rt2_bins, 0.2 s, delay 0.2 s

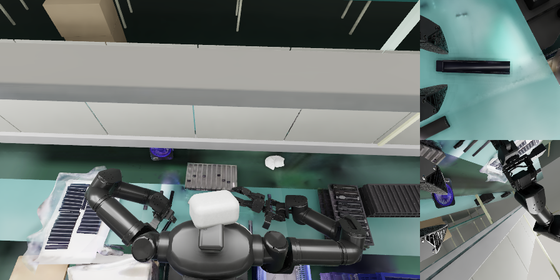R 283 -107 319, 34 94 0, 47 -17 86, 44. L 202 249 44, 0 1 -100, 48 88 0, 45. Camera -83 7 1436, 52 1 -85, 3 -100 1

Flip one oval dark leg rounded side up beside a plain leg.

0 128 128 128 128 128 128 131 127 128 128 128 128 128 130
